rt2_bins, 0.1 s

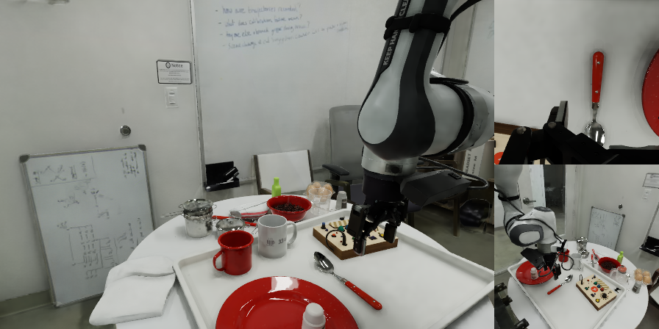R 420 42 134, 4 0 -100, 0 100 0, 89. Camera 128 485 429, 85 -46 -24, -48 -88 -2

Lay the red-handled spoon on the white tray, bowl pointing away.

0 128 128 128 128 128 128 1
